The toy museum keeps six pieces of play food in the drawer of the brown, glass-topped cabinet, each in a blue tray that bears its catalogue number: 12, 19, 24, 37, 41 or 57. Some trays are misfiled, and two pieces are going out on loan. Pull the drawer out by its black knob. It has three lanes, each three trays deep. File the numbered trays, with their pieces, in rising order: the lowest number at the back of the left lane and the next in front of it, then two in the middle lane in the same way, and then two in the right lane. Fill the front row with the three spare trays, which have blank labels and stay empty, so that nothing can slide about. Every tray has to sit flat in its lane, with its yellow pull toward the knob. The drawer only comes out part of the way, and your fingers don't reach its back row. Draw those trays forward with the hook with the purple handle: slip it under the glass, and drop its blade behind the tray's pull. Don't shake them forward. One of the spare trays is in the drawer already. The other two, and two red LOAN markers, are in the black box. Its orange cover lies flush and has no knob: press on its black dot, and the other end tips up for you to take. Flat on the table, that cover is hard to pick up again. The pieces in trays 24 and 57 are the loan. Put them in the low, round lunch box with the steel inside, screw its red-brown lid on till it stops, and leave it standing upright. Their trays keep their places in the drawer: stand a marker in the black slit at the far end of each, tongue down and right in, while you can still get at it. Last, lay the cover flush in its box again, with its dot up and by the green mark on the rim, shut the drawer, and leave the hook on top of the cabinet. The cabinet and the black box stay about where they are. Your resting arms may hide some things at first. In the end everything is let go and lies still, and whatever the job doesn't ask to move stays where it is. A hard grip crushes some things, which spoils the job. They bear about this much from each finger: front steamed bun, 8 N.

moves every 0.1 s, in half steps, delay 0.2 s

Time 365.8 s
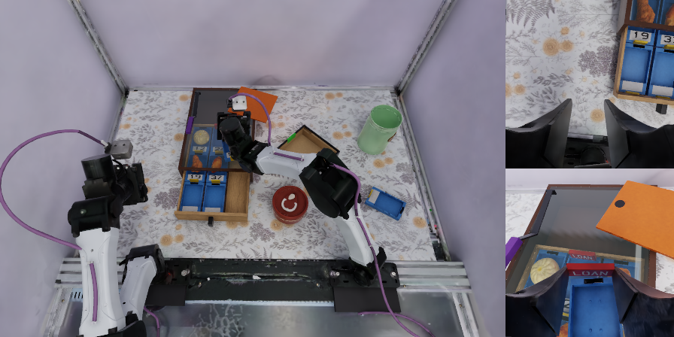C560 R477704416479525594597514518052 L419688346494570571600499509038

R503504499
R501504498
R501504498
R503504499
R503504499
R501504498
R501504498
R501504498
R503504499
R503504499
R501504498
R501504498
R501504498
R501504498
R501504498
R501504498
R501510498
R501514498
R501516498
R499520497501500503490
R498522499
R497520501
R494512501
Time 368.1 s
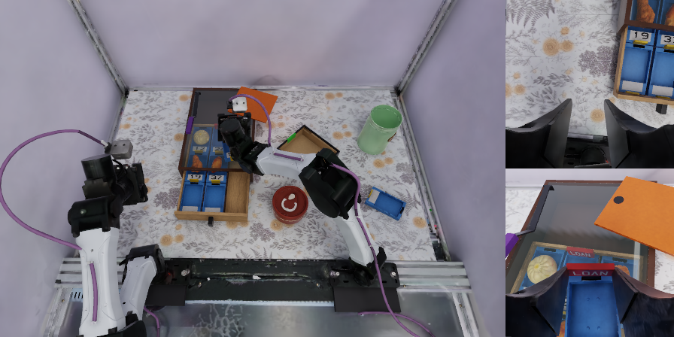C560 R478706415479526594597513518052 L419688346494570571600499509038

R494504501
R494500501
R494500501
R496500500
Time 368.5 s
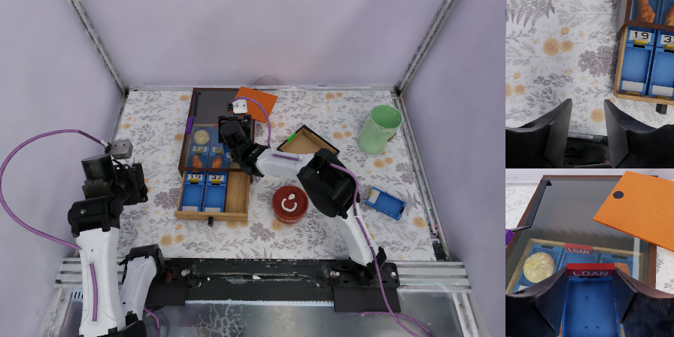C560 R478708415479527594598513518052 L419688346494570571600499509038

hold
hold
hold
hold
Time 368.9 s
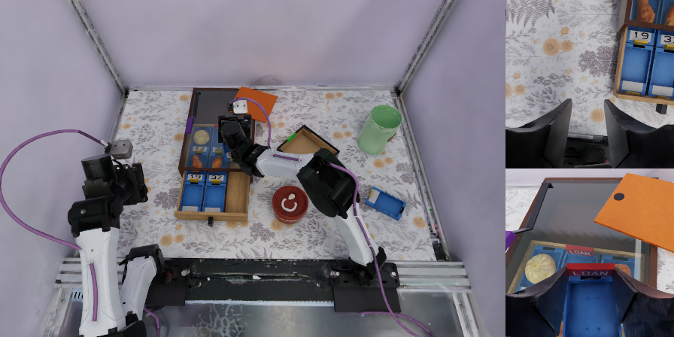C560 R478708415479526594597514518052 L419688346494570571600499509038

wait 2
R498506499
R498510499498500499490
R498514499
R498516499497500498490
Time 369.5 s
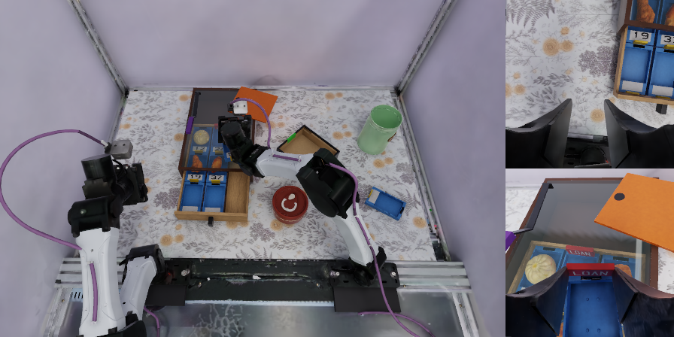C560 R478708415479525594597515518052 L419688346494570571600499509038

R498514499
R498514499
R498514499497500498490
R498514499
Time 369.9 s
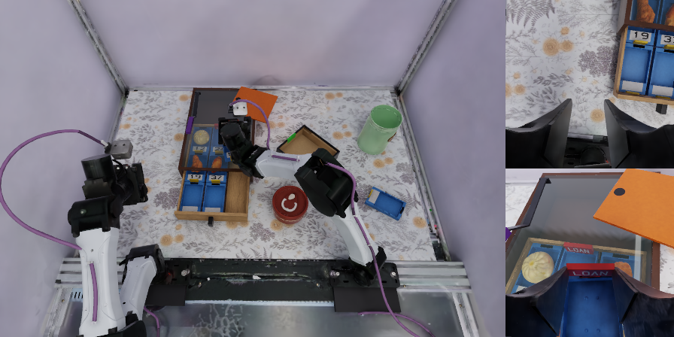C560 R478711415479526594597514518052 L419688346494570571600499509038

R499512497
R499512497
R501512498
R501512498
R499512497
R501512498
R499512497498500492490
R498512499500500486490
R497514498502500482490
R495514497503500476490
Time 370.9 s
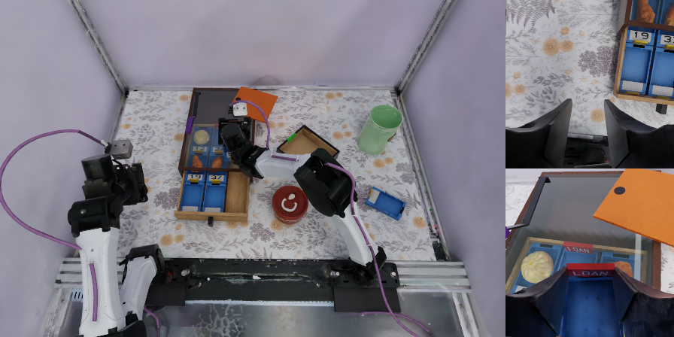C560 R478711415479526594597514517052 L419688346494570571600499509038

R495514497503498473490
R495514497502498471490
R497512498501498477490
R497512498497496482490
